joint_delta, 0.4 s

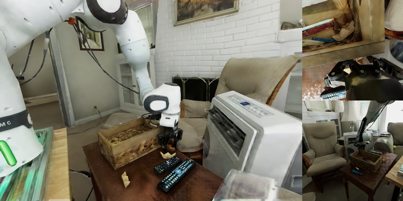R joints 2 58 -1 -106 20 164 77, 575 13 9, 0 9 -100, 100 -7 -1, 56. Camera 177 -549 452, 46 85 -25, 87 -49 -7

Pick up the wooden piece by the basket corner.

R494499508499503504495456
